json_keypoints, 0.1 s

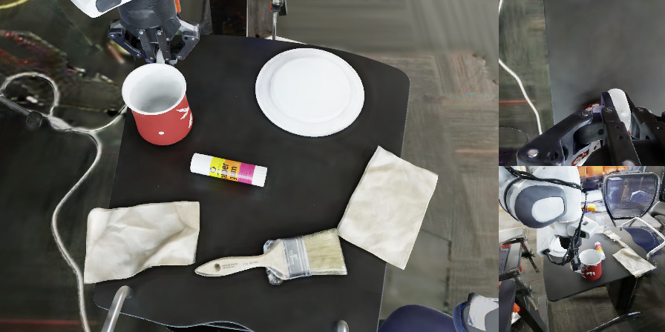R 400 -84 68, -1 -1 -100, 1 100 -1, 12. Camera 822 62 560, -45 0 -90, -3 100 1
{"arm": {"points": [401.3, -83.2, 188.0, 399.6, -100.2, 68.1, 400.1, -67.9, 67.9]}}

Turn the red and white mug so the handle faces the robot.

{"arm": {"points": [407.4, -88.3, 181.4, 407.1, -99.1, 61.5, 406.9, -79.0, 61.3]}}
